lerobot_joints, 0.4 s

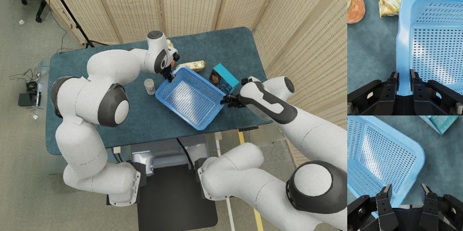R joints 30 -31 -65 -163 1 140 -61, 331 -329 154, 12 48 -87, -21 -84 -50, 48. L joints -12 26 -13 -115 -6 136 -22, 524 -25 105, -13 -13 -98, -67 -72 18, 17. Camera -5 -37 1078, 30 -1 -95, -6 -100 -1
{"right_j1.pos": 29.7, "right_j2.pos": -31.3, "right_j3.pos": -65.1, "right_j4.pos": -162.6, "right_j5.pos": 1.2, "right_j6.pos": 139.8, "right_j7.pos": -61.3, "right_grip.pos": 57, "left_j1.pos": -12.4, "left_j2.pos": 25.7, "left_j3.pos": -13.4, "left_j4.pos": -114.6, "left_j5.pos": -5.6, "left_j6.pos": 135.7, "left_j7.pos": -22.4, "left_grip.pos": 20}

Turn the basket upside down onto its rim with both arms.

{"right_j1.pos": 29.7, "right_j2.pos": -31.3, "right_j3.pos": -65.1, "right_j4.pos": -162.6, "right_j5.pos": 1.2, "right_j6.pos": 139.8, "right_j7.pos": -61.3, "right_grip.pos": 56, "left_j1.pos": -12.2, "left_j2.pos": 15.5, "left_j3.pos": -12.7, "left_j4.pos": -131.3, "left_j5.pos": -11.5, "left_j6.pos": 145.1, "left_j7.pos": -32.4, "left_grip.pos": 0}
